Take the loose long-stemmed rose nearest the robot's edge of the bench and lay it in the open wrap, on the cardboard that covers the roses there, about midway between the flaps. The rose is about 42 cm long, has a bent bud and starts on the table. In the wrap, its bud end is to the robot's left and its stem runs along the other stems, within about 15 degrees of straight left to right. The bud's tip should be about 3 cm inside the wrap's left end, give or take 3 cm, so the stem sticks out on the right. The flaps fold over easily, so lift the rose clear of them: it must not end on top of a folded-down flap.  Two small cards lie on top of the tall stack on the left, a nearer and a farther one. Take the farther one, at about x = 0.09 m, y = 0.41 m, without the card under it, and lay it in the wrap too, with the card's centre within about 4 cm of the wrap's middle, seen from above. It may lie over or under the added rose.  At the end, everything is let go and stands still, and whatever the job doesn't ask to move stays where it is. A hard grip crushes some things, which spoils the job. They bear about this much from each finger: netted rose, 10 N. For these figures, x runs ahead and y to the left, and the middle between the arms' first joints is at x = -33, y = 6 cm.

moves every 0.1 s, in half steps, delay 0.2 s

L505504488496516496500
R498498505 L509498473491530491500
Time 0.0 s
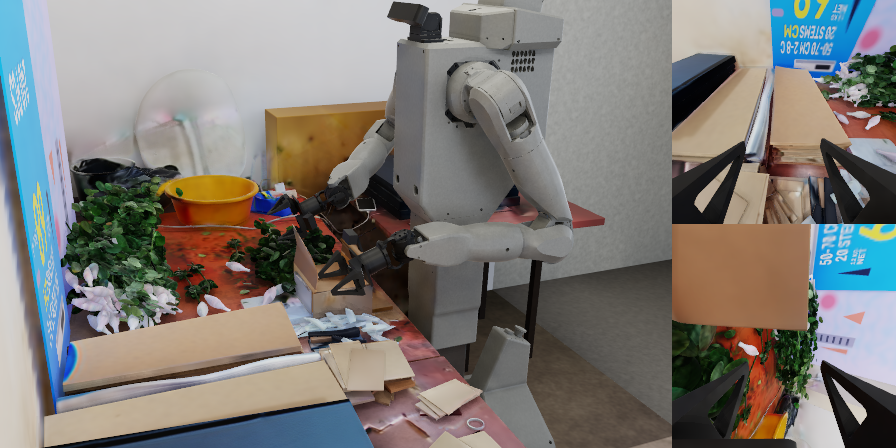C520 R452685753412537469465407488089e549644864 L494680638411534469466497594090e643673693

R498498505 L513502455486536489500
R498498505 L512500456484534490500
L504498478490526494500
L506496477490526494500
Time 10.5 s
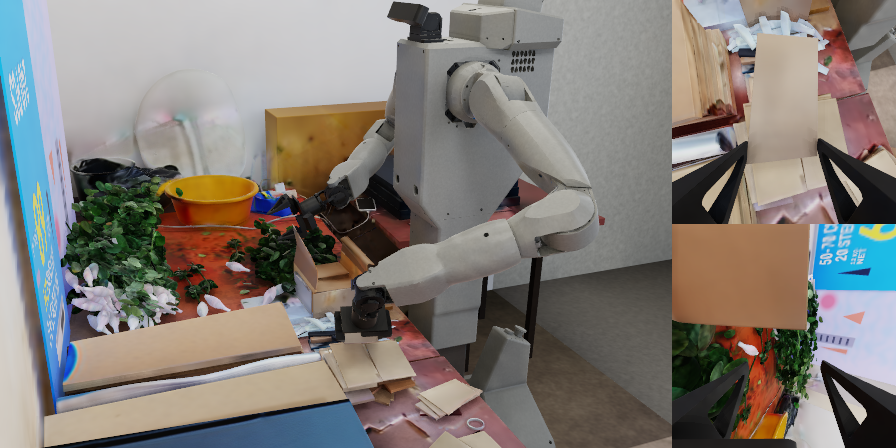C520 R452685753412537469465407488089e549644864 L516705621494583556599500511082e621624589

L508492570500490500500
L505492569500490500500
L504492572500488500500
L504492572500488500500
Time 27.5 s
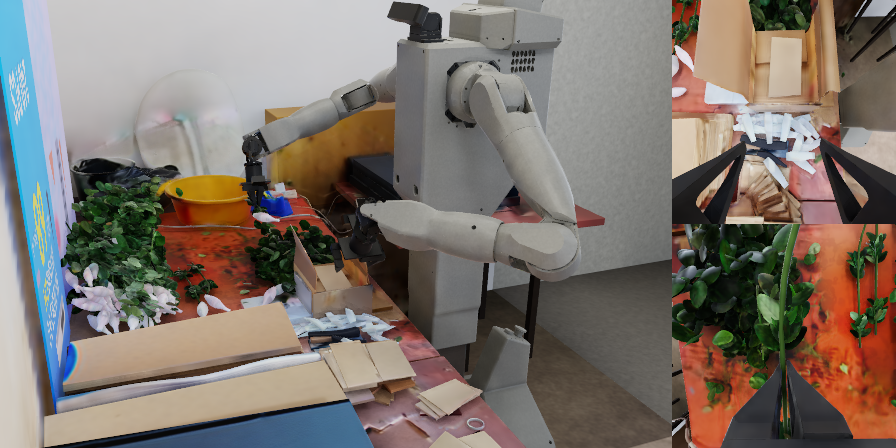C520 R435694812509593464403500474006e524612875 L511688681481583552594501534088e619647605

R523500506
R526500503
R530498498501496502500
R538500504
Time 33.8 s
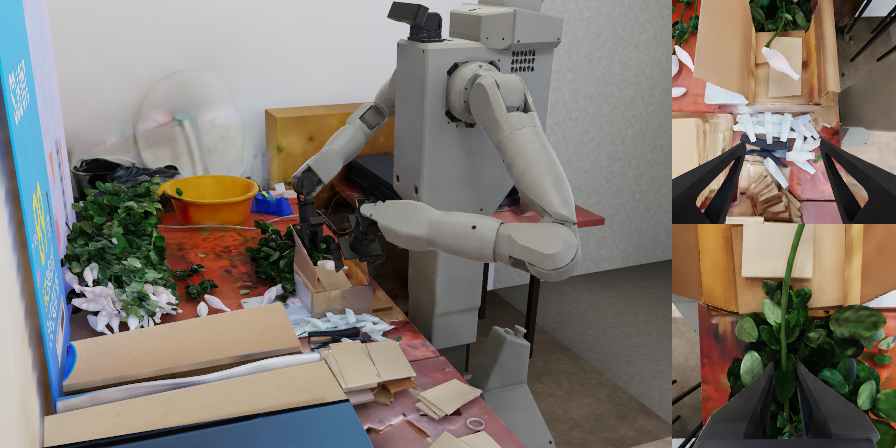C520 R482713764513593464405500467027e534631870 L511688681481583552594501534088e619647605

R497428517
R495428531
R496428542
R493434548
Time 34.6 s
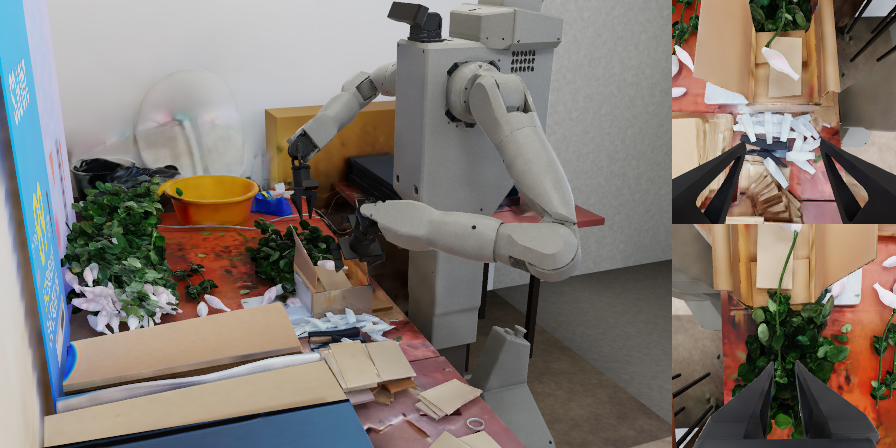C520 R477685771511592463405498468027e527604879 L511688681481583552594501534088e619647605

R504500513
R508504503e503504501
R506502499
R507504501
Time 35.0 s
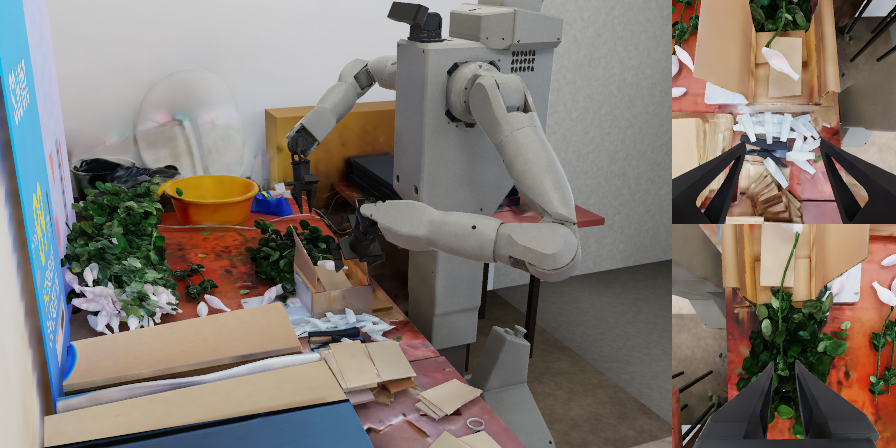C520 R477683774511593464405499468027e525596880 L511688681481583552594501534088e619647605

R504502500
hold
hold
hold
hold
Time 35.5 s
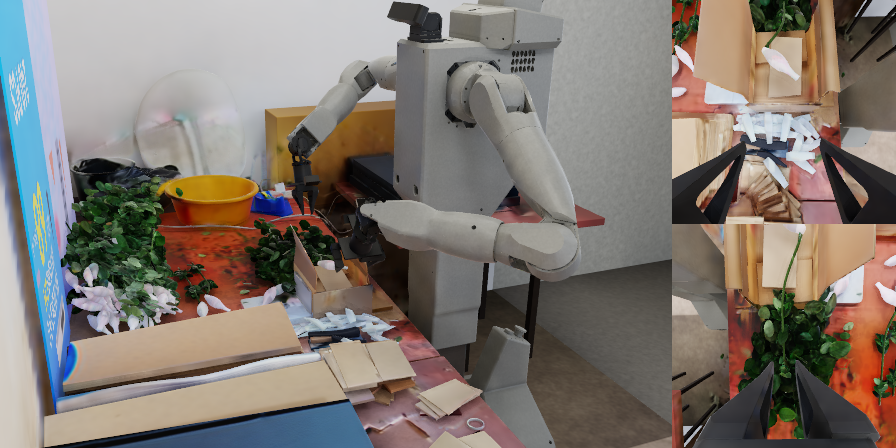C520 R478683774512593464405500468027e525597880 L511688681481583552594501534088e619647605

hold
hold
hold
hold
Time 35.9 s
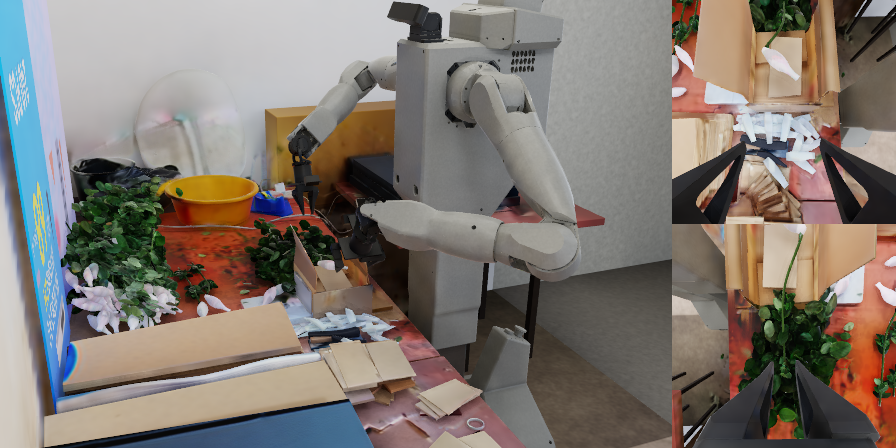C520 R478683774512593464405500467027e525597880 L511688681481583552594501534088e619647605

hold
hold
hold
hold
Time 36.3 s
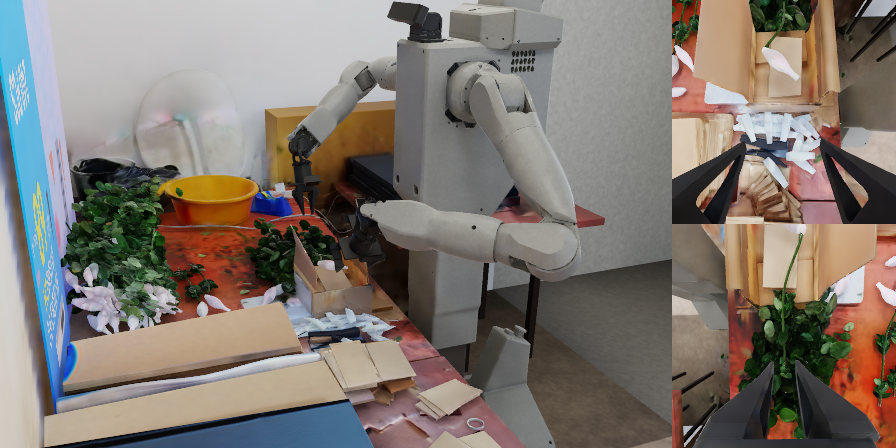C520 R478683774512593464405500467027e525597880 L511688681481583552594501534088e619647605

hold
hold
hold
hold
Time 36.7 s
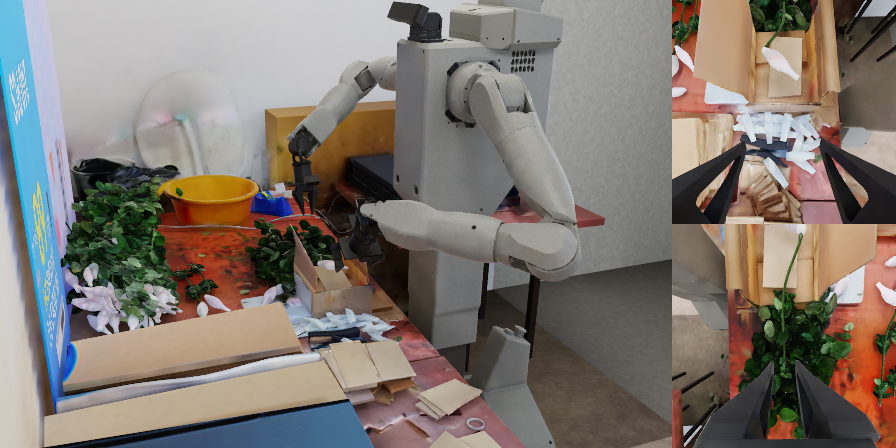C520 R478683774512593464405500467027e525597880 L511688681481583552594501534088e619647605

done
